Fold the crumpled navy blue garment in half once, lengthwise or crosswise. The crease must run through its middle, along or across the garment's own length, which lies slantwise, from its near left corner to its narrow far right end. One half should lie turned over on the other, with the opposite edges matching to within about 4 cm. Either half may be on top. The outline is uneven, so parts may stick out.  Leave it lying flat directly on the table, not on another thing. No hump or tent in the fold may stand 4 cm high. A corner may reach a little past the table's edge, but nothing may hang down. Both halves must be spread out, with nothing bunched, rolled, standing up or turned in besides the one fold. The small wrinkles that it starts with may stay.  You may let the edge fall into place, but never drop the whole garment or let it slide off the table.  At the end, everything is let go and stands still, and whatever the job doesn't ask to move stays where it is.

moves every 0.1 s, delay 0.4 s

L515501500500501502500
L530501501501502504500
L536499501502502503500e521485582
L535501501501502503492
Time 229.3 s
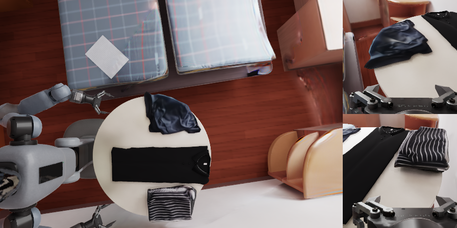C586 R408817121576559526531501405103e260769116 L403818285579559482476502403103e261782266

L531510501502503506492
L531509502502502505494e542464574
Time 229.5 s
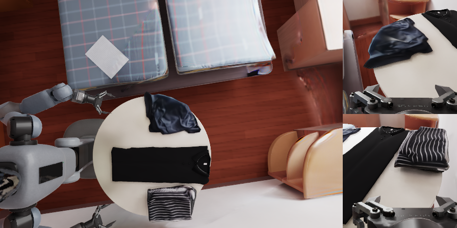C586 R408817121576559526531501405103e260769116 L407818285577561481476501403103e263783271

L532508502502502505494e547470559
L534507503502502505500
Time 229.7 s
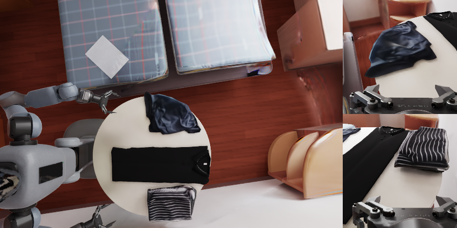C586 R408817121576559526531501405103e260769116 L416817285576562481475502403103e269780288

L534506504502502504500
L534506504502502504500
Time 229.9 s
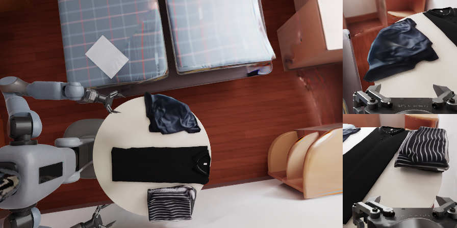C586 R408817121576559526531501405103e260769116 L422818285574565480473501404097e277772306

L535507504502502504500e553475530
L536506505502502503500
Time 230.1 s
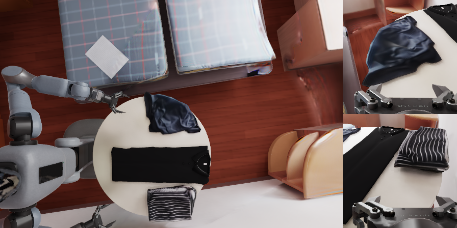C586 R408817121576559526531501405103e260769116 L429820284571568480472501404094e287766318

L536508506502501504493
L537508506501501504493e549491510
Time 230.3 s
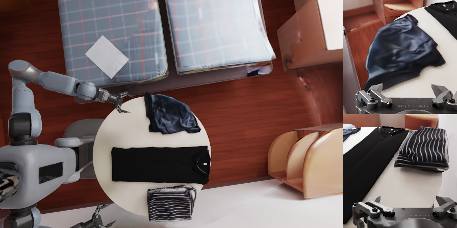C586 R408817121576559526531501405103e260769116 L436821284568570479470501405092e297763325

L537506506501501503495e548487509
L537506507502501503494
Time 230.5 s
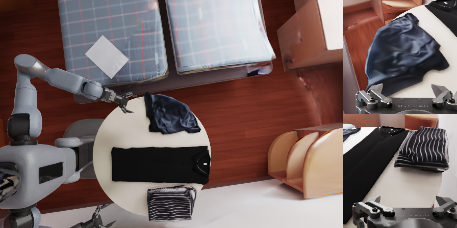C586 R408817121576559526531501405103e260769116 L443822284566572479468502405092e308759330

L538506506502501504495
L538507505502501504500e548487500
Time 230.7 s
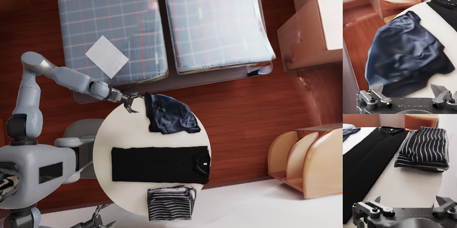C586 R408817121576559526531501405103e260769116 L449824284563575478467501406088e318757333

L538508506502501503495
L538507505501501503500
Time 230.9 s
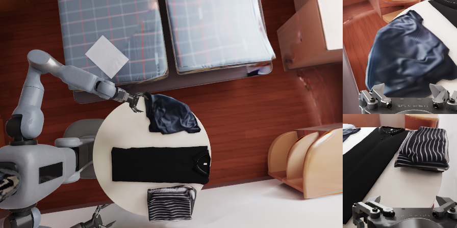C586 R408817121576559526531501405103e260769116 L456826285561576478466501406085e327754334

L537508505502501504500e545487492
L524504506
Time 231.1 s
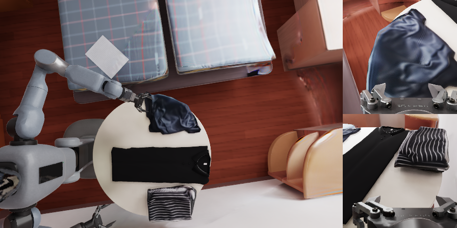C586 R408817121576559526531501405103e260769116 L463828285558579479464501407081e337753334

L524504506501500502500
L529510504501501503500
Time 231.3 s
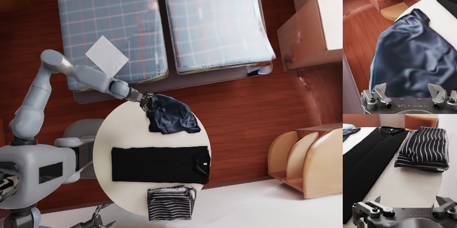C586 R408817121576559526531501405103e260769116 L471830285556580478463501407079e346751333

L534510503501501503500
L523505506
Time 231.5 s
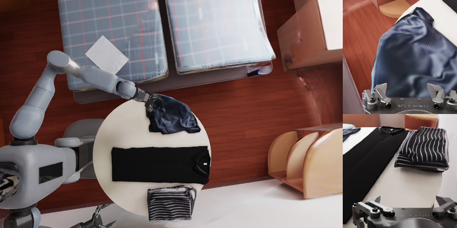C586 R408817121576559526531501405103e260769116 L477832285553582479462501407077e354749332

L519505509502500502493
L518506505501501502493e524490489
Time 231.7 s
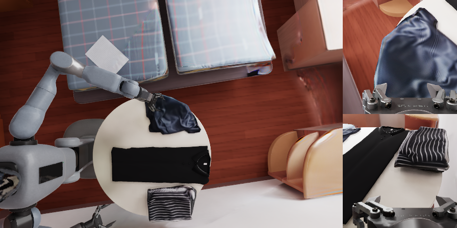C586 R408817121576559526531501405103e260769116 L482833286552583479461500408077e359748330

L519504502501501501495
L515503505501500501500
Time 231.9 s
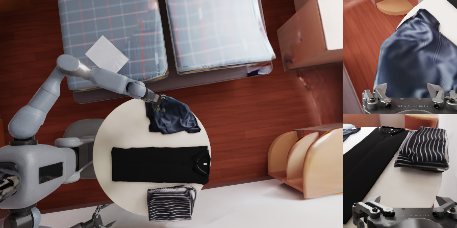C586 R408817121576559526531501405103e260769116 L488835285550584478460500408077e366748327

L512503504
L509503503501500501500e514490493
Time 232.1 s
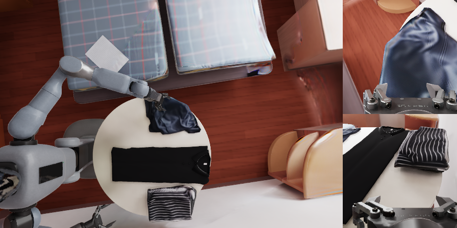C586 R408817121576559526531501405103e260769116 L491837286548585479460500408074e370747325

L507502503e513486494
L508500502
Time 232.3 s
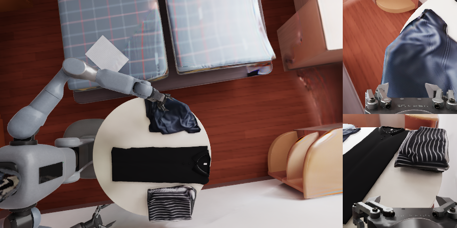C586 R408817121576559526531501405103e260769116 L494837286547585479459500409071e374745323

L508500501500500501500
L507502500
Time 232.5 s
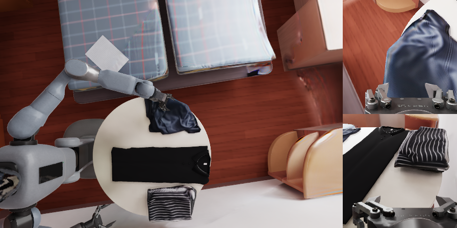C586 R408817121576559526531501405103e260769116 L496838286547586479459500409071e377745321

L507501502
L503501502e507490496
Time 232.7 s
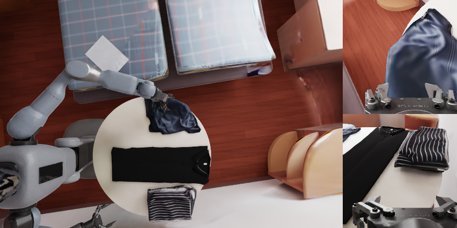C586 R408817121576559526531501405103e260769116 L497839287546586479459500409071e379743320

L502500501e505489498
L502498501
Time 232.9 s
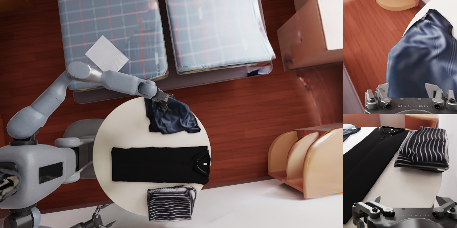C586 R408817121576559526531501405103e260769116 L499839286545586479459499409071e381742319

L502498500
hold
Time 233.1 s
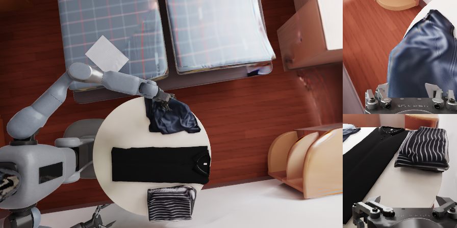C586 R408817121576559526531501405103e260769116 L499840287545587479459499409071e382742318

hold
hold
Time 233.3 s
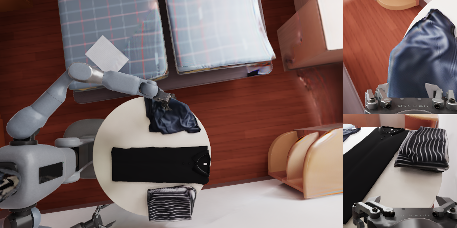C586 R408817121576559526531501405103e260769116 L499840287545587479459500409071e383740318

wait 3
L499501501
L499503502
L498504504501499500500
L497505505e503491499
L496506502e504490498
L499505503
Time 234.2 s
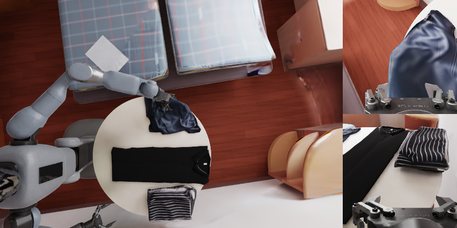C586 R408817121576559526531501405103e260769116 L500839287546586479459500409071e383740318

L501505500
L500506500
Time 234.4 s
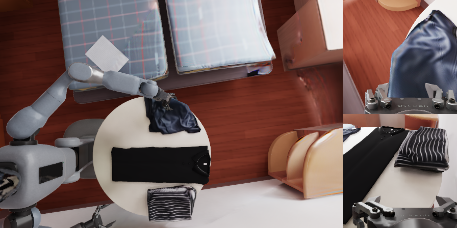C586 R408817121576559526531501405103e260769116 L500840288546586480460500409071e383739318

L498508501
L498508500e506494496
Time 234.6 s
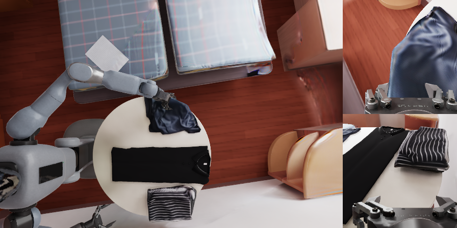C586 R408817121576559526531501405103e260769116 L499841288546587480460500408071e384738317

L498508501e507492495
L499506503
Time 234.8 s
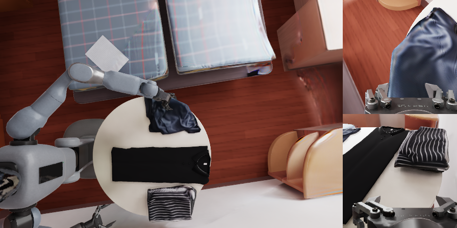C586 R408817121576559526531501405103e260769116 L500842288546586480460501409071e384738317

L500505502
L499507501
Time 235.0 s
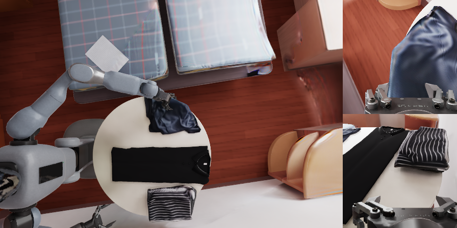C586 R408817121576559526531501405103e260769116 L499843288546587480460500408071e385738316

L498508500
L500500500
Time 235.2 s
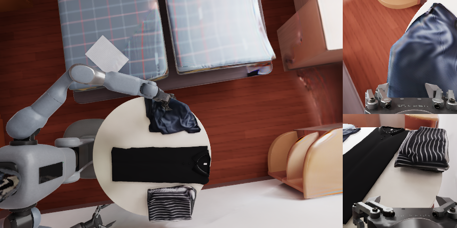C586 R408817121576559526531501405103e260769116 L499845288546587480459500409071e386736316

L500500500500500500500
hold
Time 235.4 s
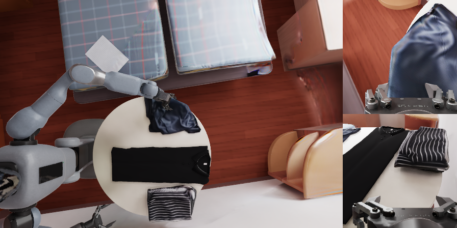C586 R408817121576559526531501405103e260769116 L500845288546586480460500409071e386736315

hold
L498502501
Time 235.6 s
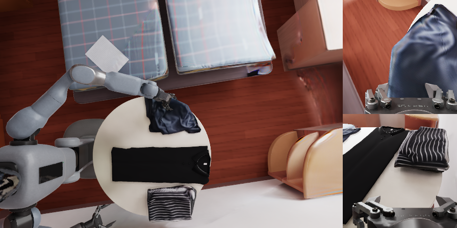C586 R408817121576559526531501405103e260769116 L500845288547586480460500409071e386736315

L498502501500500500460
L498502501500500500460
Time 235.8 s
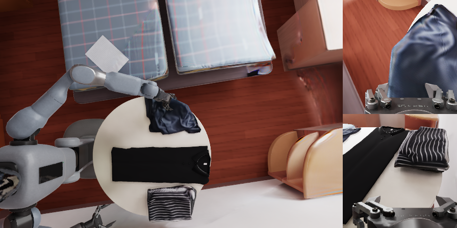C586 R408817121576559526531501405103e260769116 L501845288547586480460501409071e387736315

L498503502500500501460
L498503503501500501460
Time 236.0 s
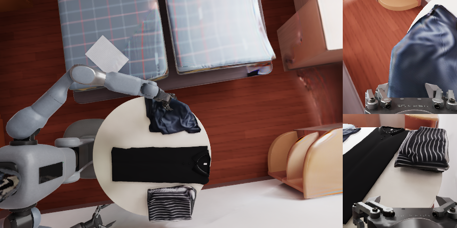C586 R408817121576559526531501405103e260769116 L501844288547586480460501409071e386736315

L497503501501500501470
L498502498500500500485
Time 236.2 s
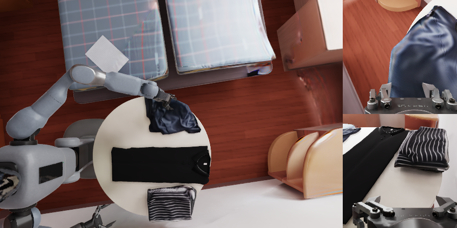C586 R408817121576559526531501405103e260769116 L501844287547586479459500409051e386736315

L500500499500500500492
L500500500500500500492
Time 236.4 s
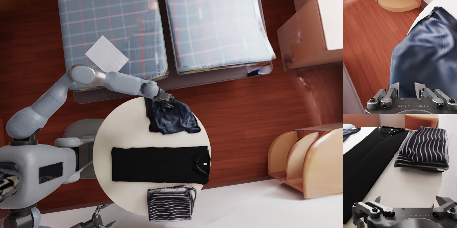C586 R408817121576559526531501405103e260769116 L501844288547586480460500408023e386736315

L500500500500500500492
hold
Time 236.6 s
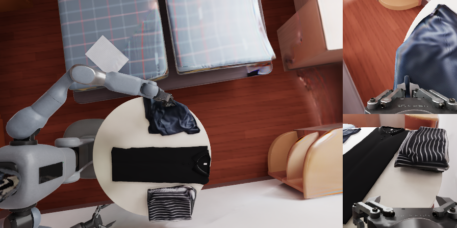C586 R408817121576559526531501405103e260769116 L500845288547586480460501409009e386737315

hold
hold
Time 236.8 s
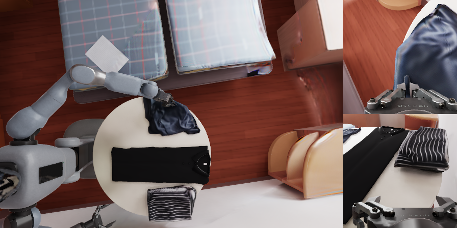C586 R408817121576559526531501405103e260769116 L500845288547586480460501409009e386737315

hold
L500489499499500501492
L499478497
L498465491
L496460484
L492459471
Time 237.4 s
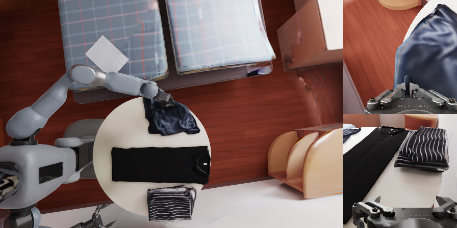C586 R408817121576559526531501405103e260769116 L500845288546586480459500409009e386736315

L489462464e493475505
L487471461e497477502
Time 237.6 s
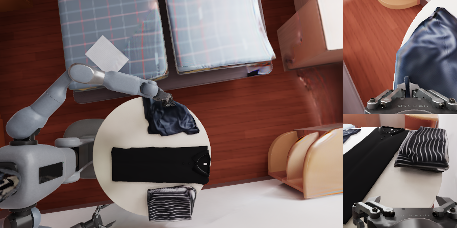C586 R408817121576559526531501405103e260769116 L499840288545587480460500408009e385734317

L488480465
L487486468
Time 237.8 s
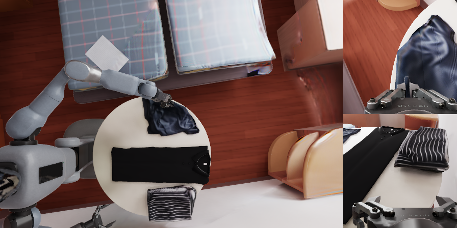C586 R408817121576559526531501405103e260769116 L498833284545587480460500408009e383730319

L487491468
L487494465e505488495
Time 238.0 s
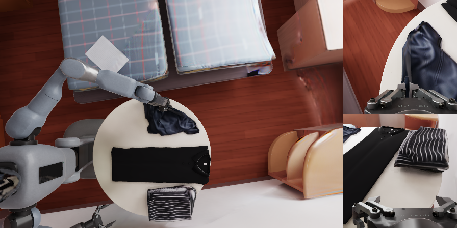C586 R408817121576559526531501405103e260769116 L495826277546587480461499408009e382726320

L487497465e508486493
L487502466
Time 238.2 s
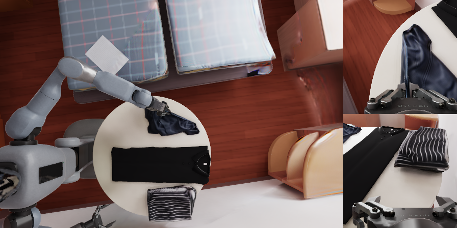C586 R408817121576559526531501405103e260769116 L492823271545587480460500408009e381724320

L488507466
L487510468
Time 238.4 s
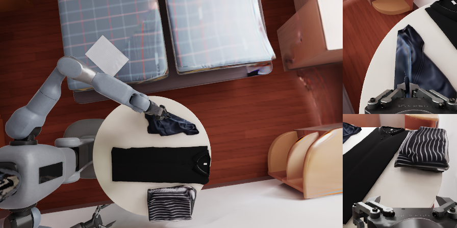C586 R408817121576559526531501405103e260769116 L490822265546587480460499408009e381723320

L488515470e514497488
L490519473e516497486
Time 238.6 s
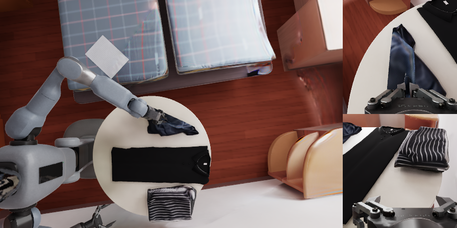C586 R408817121576559526531501405103e260769116 L487822258546587480460500408009e383720318

L492517479
L495516486
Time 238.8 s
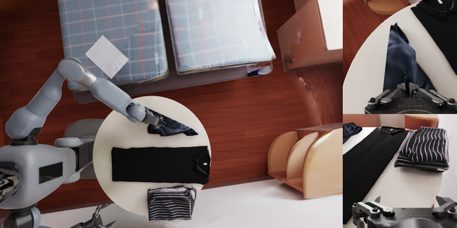C586 R408817121576559526531501405103e260769116 L484824252546587480460500408009e384721317

L496518490
L496517493
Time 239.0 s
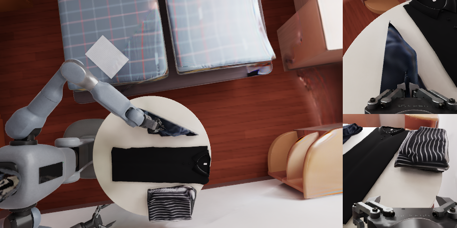C586 R408817121576559526531501405103e260769116 L482827246546586479460499408009e387721315

L498514495
L501507498e506497493
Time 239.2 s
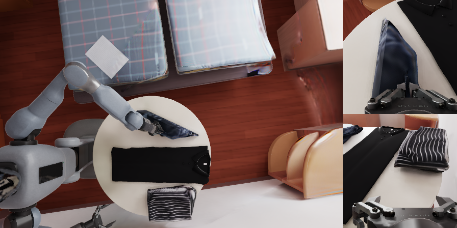C586 R408817121576559526531501405103e260769116 L480830242546586479459499409009e389721313

L502506500e506495493
L503504501
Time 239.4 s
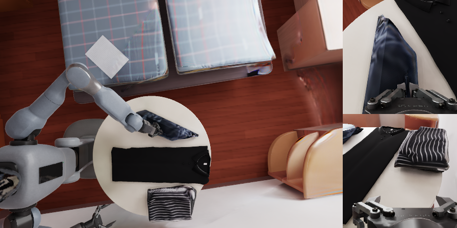C586 R408817121576559526531501405103e260769116 L479834240545587479459499409009e390723312

L503505501
L502505500
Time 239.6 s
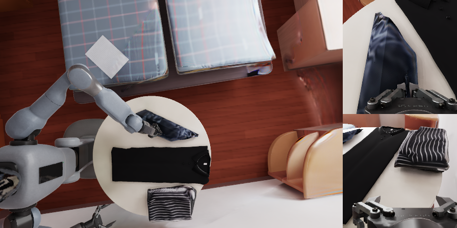C586 R408817121576559526531501405103e260769116 L478837239545587479459499409009e391724311

L501506500
L501506499
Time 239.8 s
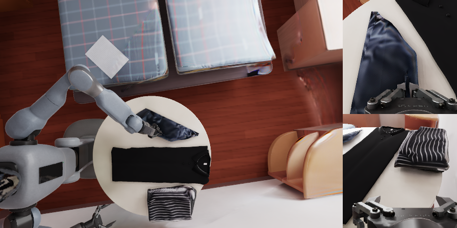C586 R408817121576559526531501405103e260769116 L478838239545587479459499409009e393723309

L501506499
L501503499
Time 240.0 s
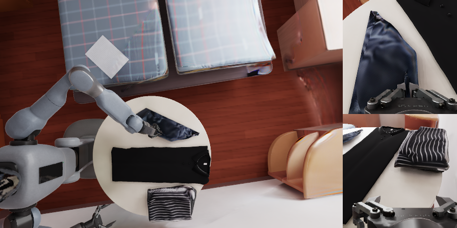C586 R408817121576559526531501405103e260769116 L479839239545587479460499409009e393723309

hold
hold
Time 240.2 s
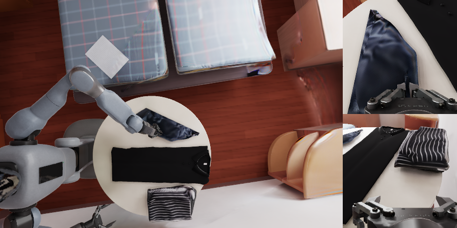C586 R408817121576559526531501405103e260769116 L478841239546587479460499409009e393724309

hold
hold
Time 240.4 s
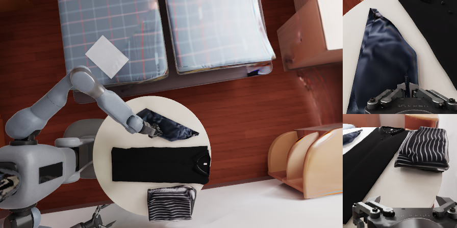C586 R408817121576559526531501405103e260769116 L478842238545587479460499409009e393724308

hold
hold
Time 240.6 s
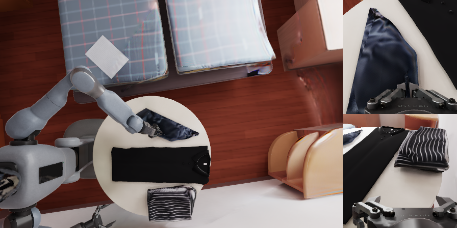C586 R408817121576559526531501405103e260769116 L478842238546587479460499409009e394725308

L500499501500499500517
L500499501500499500517
L499497501500500501528
L498496500500500501519
L495486502500500500516
L491478504500500500508
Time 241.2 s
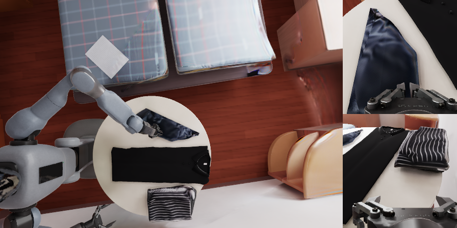C586 R408817121576559526531501405103e260769116 L479842239546586480460500408016e394725308

L481466505500499500509
L472458504500500500507
